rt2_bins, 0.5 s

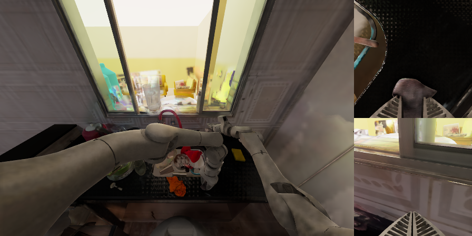R 765 -251 210, 84 34 -43, 38 -93 0, 0. L 359 -157 21, 0 1 -100, -80 -59 0, 26. Base. Camera 59 26 743, 84 0 -55, 0 -100 0

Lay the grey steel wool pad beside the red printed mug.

0 128 128 128 128 128 128 255 136 144 163 114 112 136 206 128 128 128
